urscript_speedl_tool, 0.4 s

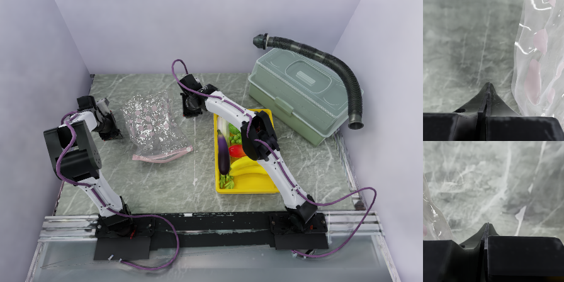R -92 894 659, -32 82 47, 94 24 22, 0. L -365 909 561, 14 87 47, 91 -31 29, 0. Camera 942, 1 86 51, 100 -1 0

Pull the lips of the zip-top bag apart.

speedl(in_tool([-0.010, -0.007, 0.002, 0.13, 0.02, 0.08]), a=5) # right
rq_move(255) # right
speedl(in_tool([0.010, 0.019, -0.025, -0.05, -0.01, -0.02]), a=5) # left
rq_move(254) # left
